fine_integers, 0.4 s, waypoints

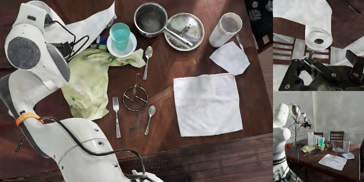R 707 498 377, 51 34 -79, -57 82 -2, 84. Camera 371 123 1195, 17 1 -99, 6 -100 0
70694,49843,37687,-7529,23826,2369,8440

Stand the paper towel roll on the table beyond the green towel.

70857,49938,37702,-7545,23834,2369,8490
